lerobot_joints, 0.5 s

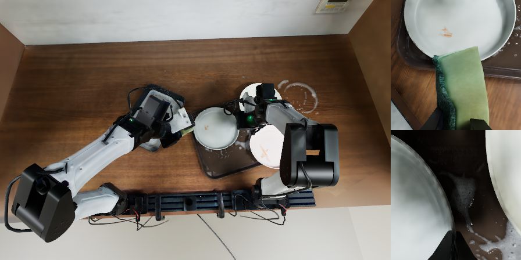R joints -3 92 45 -32 -20 -4, 292 -206 30, 20 33 -92, 11 -94 -32, 3. L joints -35 76 47 -30 17 30, 232 25 115, 22 -51 -83, -93 -37 -1, 18. Camera -44 -24 843, 36 -1 -93, -4 -100 -1
{"right_j1.pos": -3.4, "right_j2.pos": 91.9, "right_j3.pos": 44.8, "right_j4.pos": -31.7, "right_j5.pos": -19.8, "right_j6.pos": -3.6, "right_grip.pos": 3, "left_j1.pos": -35.1, "left_j2.pos": 76.4, "left_j3.pos": 46.7, "left_j4.pos": -30.0, "left_j5.pos": 17.1, "left_j6.pos": 30.0, "left_grip.pos": 19}

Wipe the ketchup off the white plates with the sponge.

{"right_j1.pos": -3.4, "right_j2.pos": 91.9, "right_j3.pos": 44.8, "right_j4.pos": -31.7, "right_j5.pos": -19.8, "right_j6.pos": -3.6, "right_grip.pos": 0, "left_j1.pos": -33.9, "left_j2.pos": 76.3, "left_j3.pos": 46.6, "left_j4.pos": -30.8, "left_j5.pos": 19.4, "left_j6.pos": 31.3, "left_grip.pos": 12}
